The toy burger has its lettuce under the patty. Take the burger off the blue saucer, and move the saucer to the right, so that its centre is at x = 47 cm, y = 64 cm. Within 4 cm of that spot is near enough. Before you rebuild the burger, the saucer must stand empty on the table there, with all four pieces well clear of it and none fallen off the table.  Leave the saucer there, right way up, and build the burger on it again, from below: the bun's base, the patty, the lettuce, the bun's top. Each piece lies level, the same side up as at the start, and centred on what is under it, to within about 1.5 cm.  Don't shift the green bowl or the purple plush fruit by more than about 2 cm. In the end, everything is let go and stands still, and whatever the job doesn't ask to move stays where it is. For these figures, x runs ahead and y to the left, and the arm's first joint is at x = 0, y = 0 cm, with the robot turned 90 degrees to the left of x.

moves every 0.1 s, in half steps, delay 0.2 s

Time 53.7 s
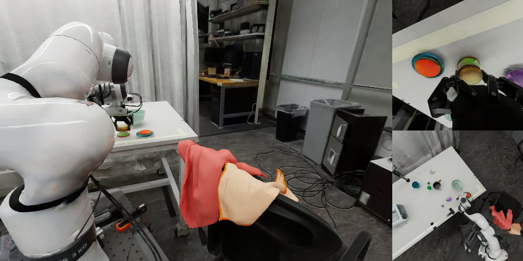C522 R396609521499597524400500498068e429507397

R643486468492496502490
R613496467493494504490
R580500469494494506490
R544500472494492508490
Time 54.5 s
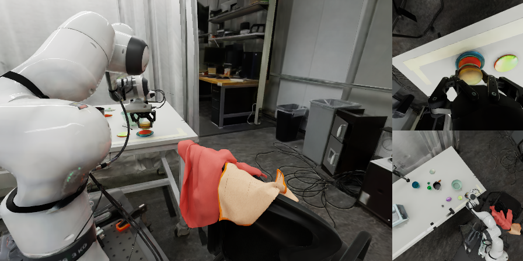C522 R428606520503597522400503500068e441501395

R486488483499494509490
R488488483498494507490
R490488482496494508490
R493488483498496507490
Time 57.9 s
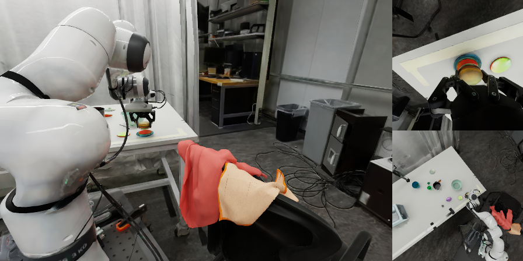C522 R426605518498598522400499497068e442500394

R502516506
R502508506
R501502504
R503498503
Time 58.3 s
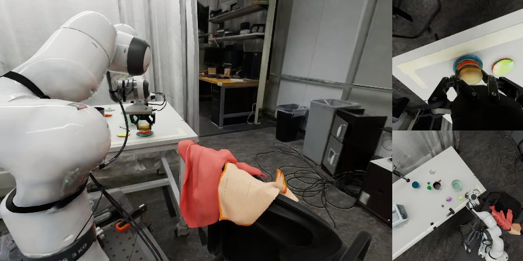C522 R426608518498598521400499497068e442501395

hold
hold
hold
hold
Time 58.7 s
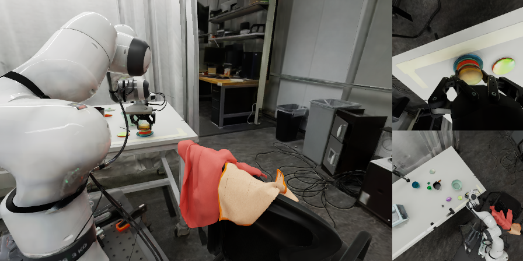C522 R426608519498598521400499497068e442502395

R499508498
R499514498
R499514498499500498520
R501512497499500498520
R502506499500500500520
R503502501500500500513
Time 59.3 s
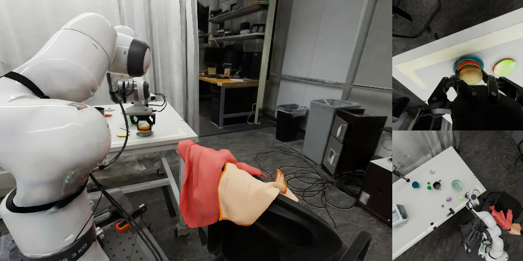C522 R426610519499598521400499497072e442502395

R502490499
R503480497
R503476495
R501474491
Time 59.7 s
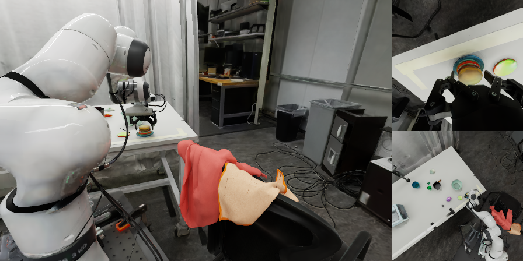C522 R426610519499598522400499497088e442502395

R503478489
R502482487
R502486485
R502490485
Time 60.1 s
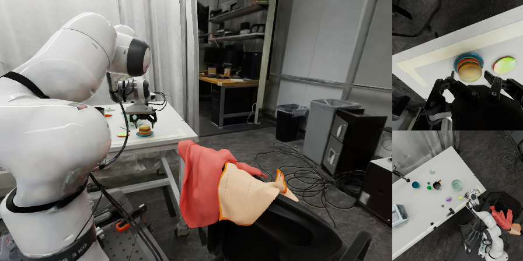C522 R427608520499597523400499497088e442502395

R501490483
R501492483
R501494483496500499460
R500496485496500501460
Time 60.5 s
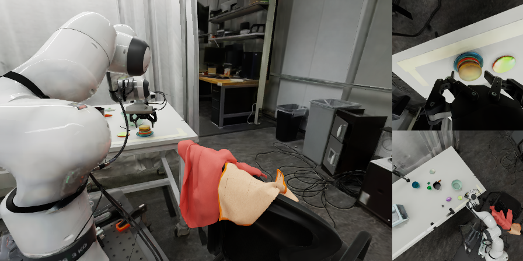C522 R427607520499597523400500497088e442501395

R500500487498500501460
R500502492498500501460
R501502496500500500460
R499504498500500500460
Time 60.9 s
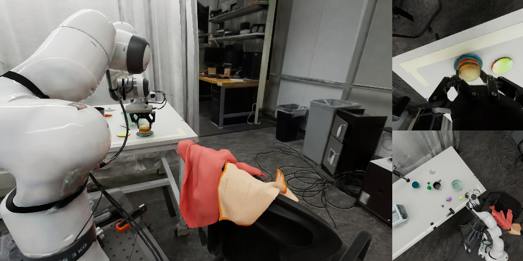C522 R427606518499598521400500497062e442500394

R498492501500500500460
R499478503500500500460
R471460503
R447444504
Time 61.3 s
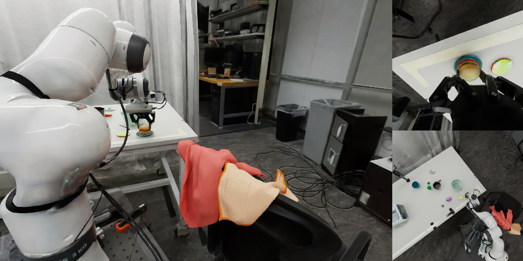C522 R427606518499598521400499497061e442499394

R403454503
R369470503
R363502505
R371528509
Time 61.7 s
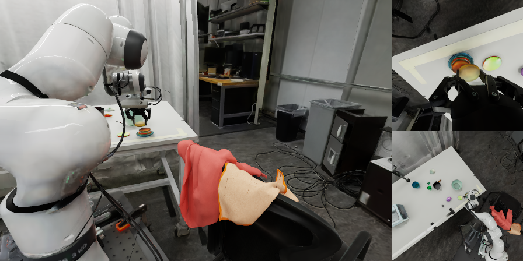C522 R419600517498598521400498497061e440497393

R405544517
R435554527505502494490
R465550534505502496490
R478542538507502496490
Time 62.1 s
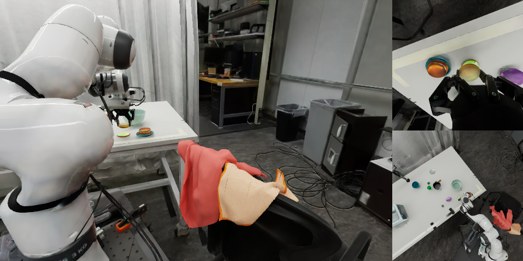C522 R398602514497598519400498497061e432498394

R490526541507500496490
R496514541508500498490
R496506539508500498490
R497504537508500498490
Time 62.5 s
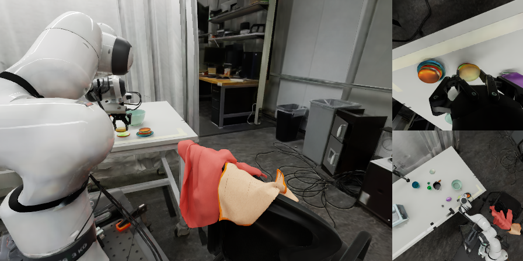C522 R395607514498598518400498497061e429501395

R496506535507500496490
R498506532507500496490
R497504530508500498490
R496498528506500498490
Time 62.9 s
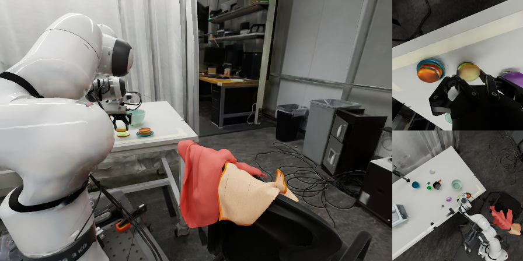C522 R395608515498598518400498497061e429503396

R500490525506500500490
R502486518
R503488510
R503494501
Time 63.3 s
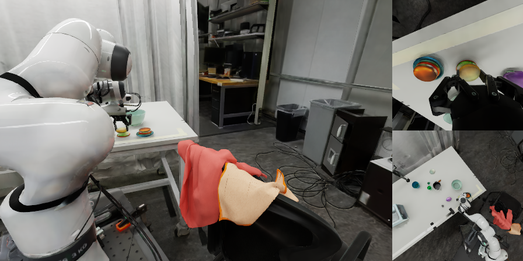C522 R394609518499598521400500497061e427506397

hold
R501500496
R501500496
R501502496
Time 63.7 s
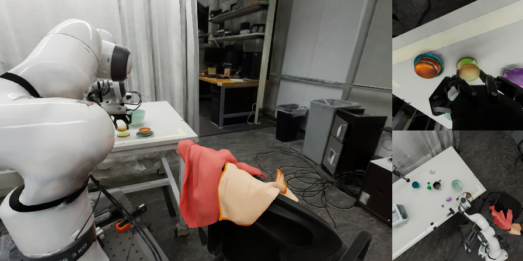C522 R394608519499598522400500497061e427506397

R501502496
R501500496
R501500496
R501500496
R501500496
R501500496
R501500496
R501500496
R501498497
R501496497
R501496497
R501496497
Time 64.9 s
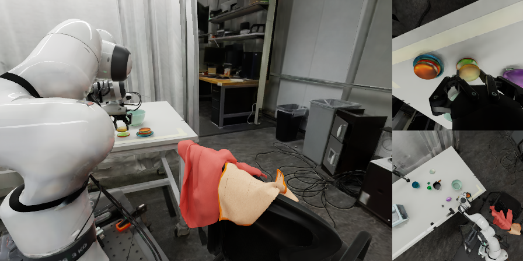C522 R394609519499598521400499497061e427506397

R501496497
R499496498
R499496498
R500508500
R499518503
R499524504
R500526506
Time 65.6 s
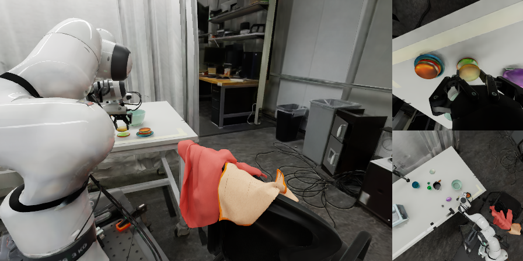C522 R394608518499598521400499497061e428506396

R499524509
R499520511
R499516511
R500512513
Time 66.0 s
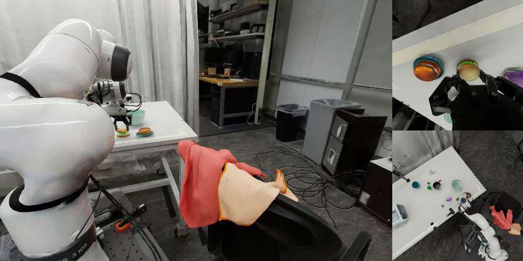C522 R394610518499598521400499497061e428506397

R500512513
R500510513
R500508513
R500504513
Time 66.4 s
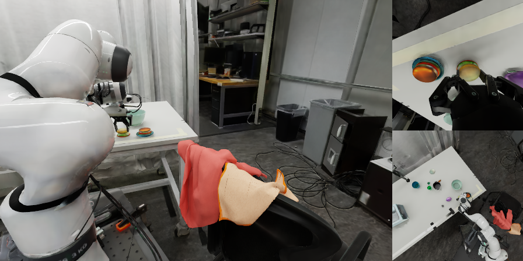C522 R394611518499598521400499497061e428507397

R499506511
R498512507
R499512503499500498527
R496508501499500498527
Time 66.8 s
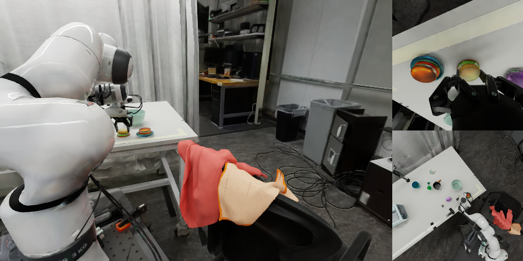C522 R395612519498598521400499497061e428509397

R496504501499500498527
R496498499499500498520
R497506497499500498510
R498516494
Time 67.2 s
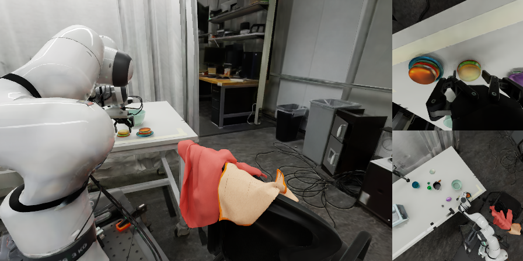C522 R395614519498598521400499497087e427510398

R498522494
R501522496
R499516498
R499508498
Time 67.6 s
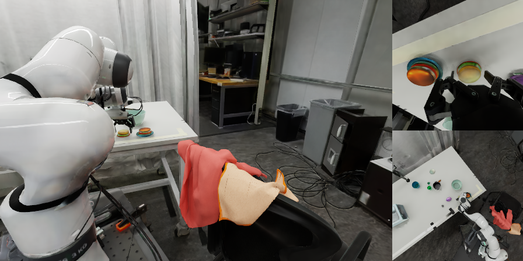C522 R395616519499598521400499497088e427511398

hold
hold
hold
hold
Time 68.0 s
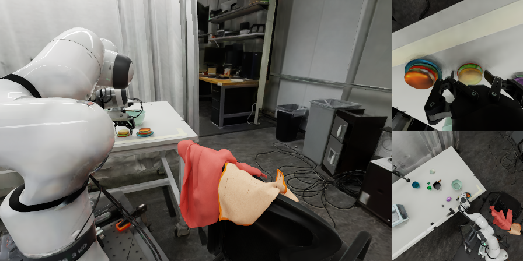C522 R395617519499598521400499497088e427512398

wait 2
R500498500500502500460
R500498500500502500460
R502498499500502500460
R501498497500502500460
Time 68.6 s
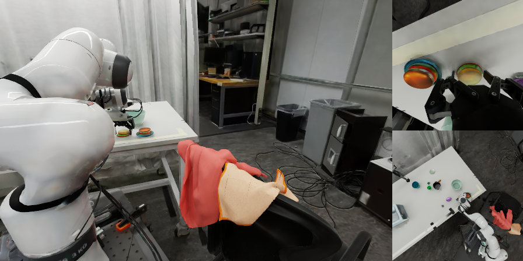C522 R395617519499598521400500496080e427512398

R501500497500502500460
R499500498500502500460
R499484496
R499470496
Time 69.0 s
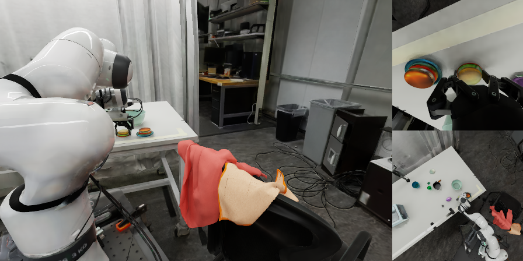C522 R395617519499598521400500497074e427512398

R503430497
R505394494
R555394487
R602408478
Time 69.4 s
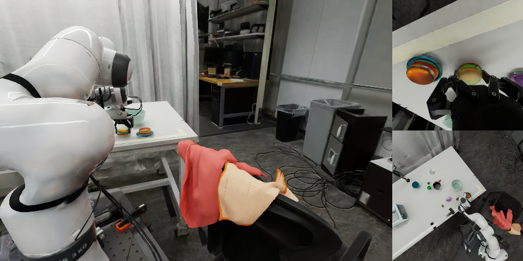C522 R395611521499597524400500497074e428509397

R638446471492498502490
R655478466490496503490
R631502463491494505490
R598510465492494507490
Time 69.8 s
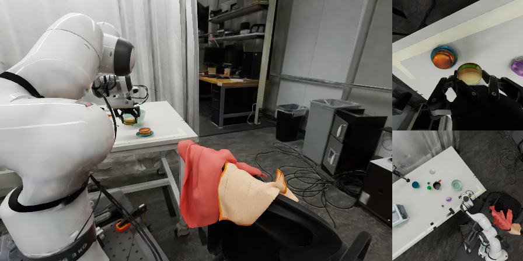C522 R412599523503597524400503500074e433502395

R554512471494492508490
R523512474497492509490
R501506477497492509490
R490500480499494509490
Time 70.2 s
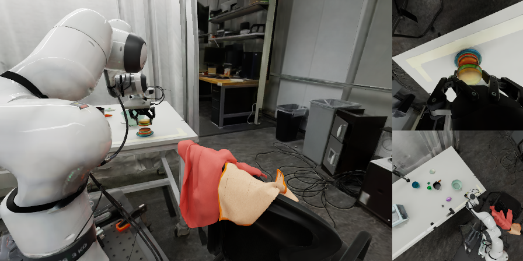C522 R427602521503597522400503500074e440500395

R486496481498494507490
R486492483498494507490
R488492483498494507490
R490492482498494507490
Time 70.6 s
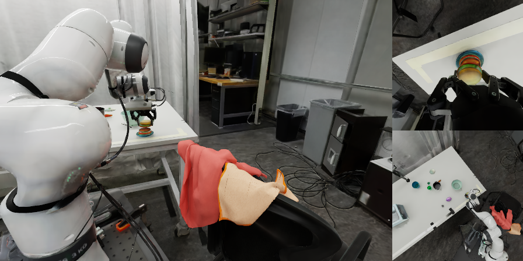C522 R428603520503597522400503500074e441500394

R493494483498494507490
R496496489497496505490
R500498494
hold
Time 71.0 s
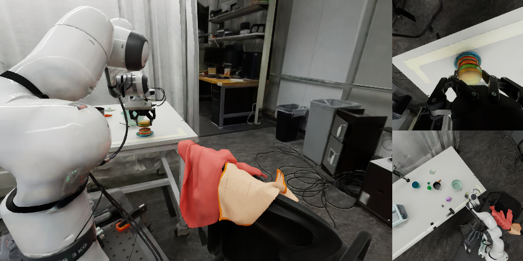C522 R427602519500598522400500498074e441498394

hold
hold
hold
hold
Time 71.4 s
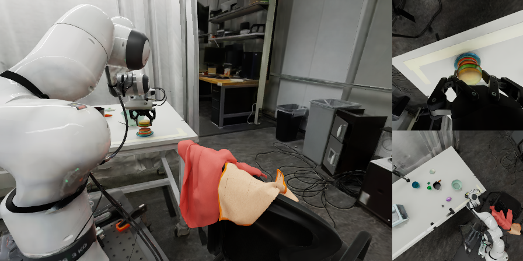C522 R427602518499598521400499497074e442497393

hold
R499510503
R499520503
R497524505
R497528505
R498524507
R499516509
R499512511
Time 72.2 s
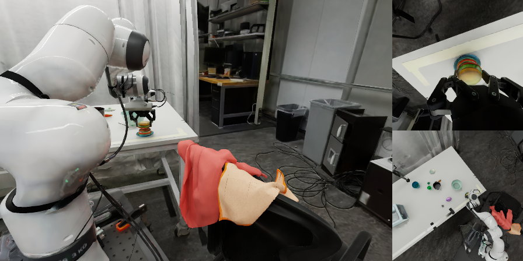C522 R427604517498598520400499497074e442498394

R500508513
R500508513
R500508513
R499508511
R501506510
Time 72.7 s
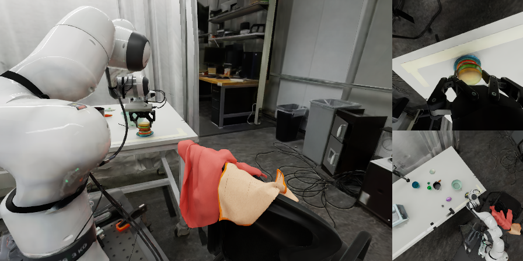C522 R426605517498598520400499497074e442498394

R501510510
R500514508
R502512506501502497515
R502508506501502497515
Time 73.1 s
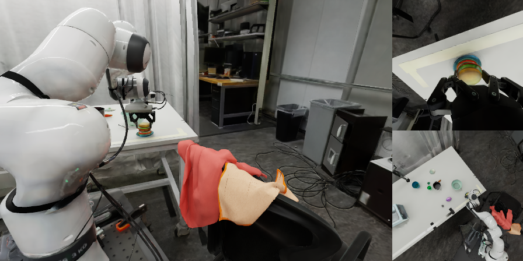C522 R426606518498598521400498497074e442500394

R504502505501502497515
R504498505501502497509
R503486501
R503476497
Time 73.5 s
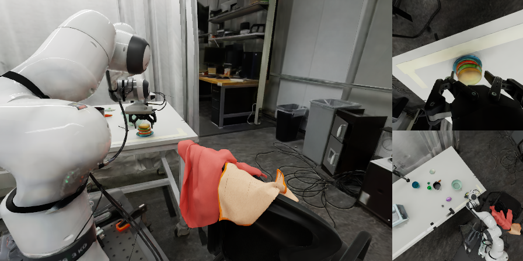C522 R426608518498598521400499496088e442500395

R503448491
R504422480
R504404474
R504400459
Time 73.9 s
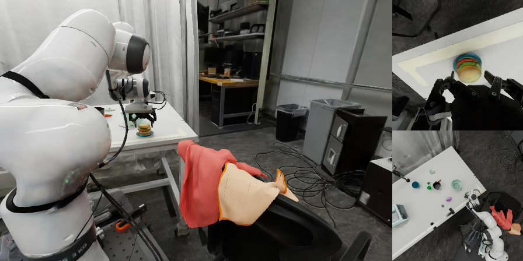C522 R426604520498597523400499496088e442499394

R501420451494502500500
R499440450492502500500
R500468452490502503500
R501486456490502503500
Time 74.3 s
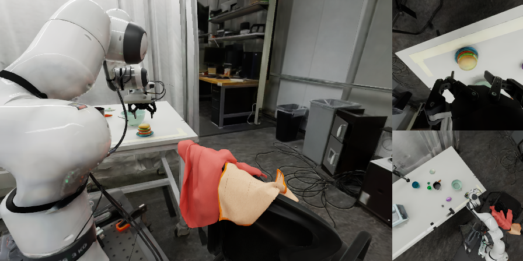C522 R427591520500597525400501496088e441493391

R500494460492502502500
R501496464492502502500
R500494466492502502500
R500492466494502502500
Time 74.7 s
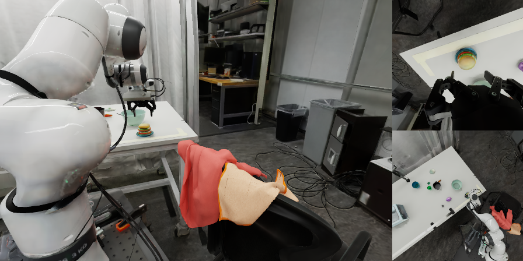C522 R427590518500597524400501497088e441491390

R499492471
R499494477
R500498485
R500500494
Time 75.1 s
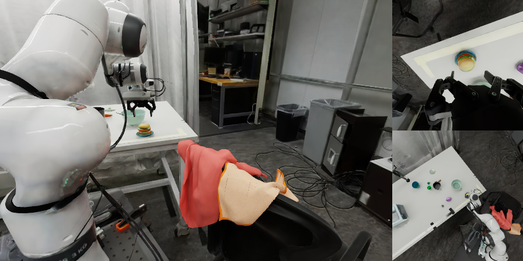C522 R427589516499597522400500497088e442489389

hold
R499504504
R500502506
R500502506
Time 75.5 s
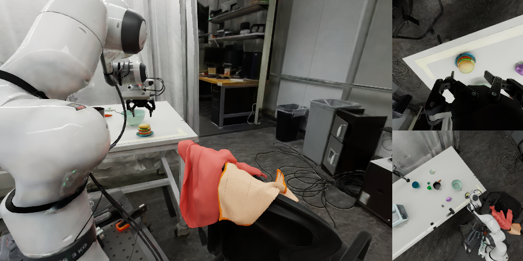C522 R427589514499598521400500497088e442487388

R500502506
R500502506
R500502506
R500502506
R500502506
R500502506
R500502506
R500502506
R500502506
R500502506
R500502506
R500500506
R500500506
R499500504
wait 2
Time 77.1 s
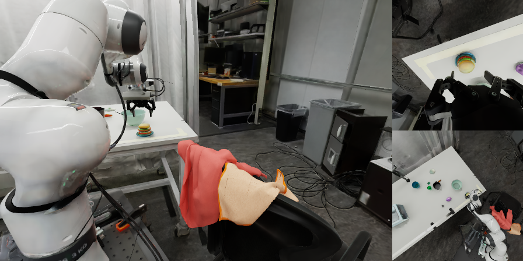C522 R427589514499598521400500498088e442488388

hold
hold
hold
hold
